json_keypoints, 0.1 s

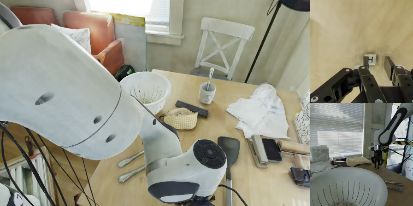R 510 -242 23, 0 0 -100, -88 47 0, 30. Camera 328 -348 688, 35 63 -70, 87 -50 -2
{"arm": {"points": [509.9, -242.7, 143.2, 532.2, -254.1, 23.2, 487.8, -230.5, 23.2]}}

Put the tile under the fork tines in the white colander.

{"arm": {"points": [516.2, -246.8, 135.0, 538.0, -258.7, 14.9, 493.7, -235.1, 15.1]}}
